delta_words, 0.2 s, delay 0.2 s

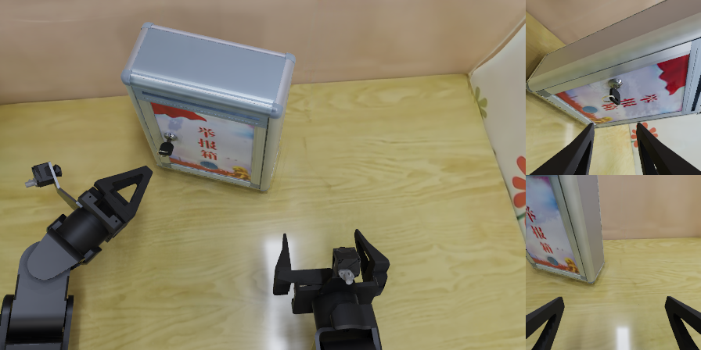R 110 597 142, -7 35 94, 100 1 7, 99. L -151 607 234, 58 19 79, 38 -92 -6, 41. Camera 764, 4 93 37, 100 -5 0

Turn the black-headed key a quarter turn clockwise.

R close 1 L left 1 up 4 away 4 tipaway 0 close 1
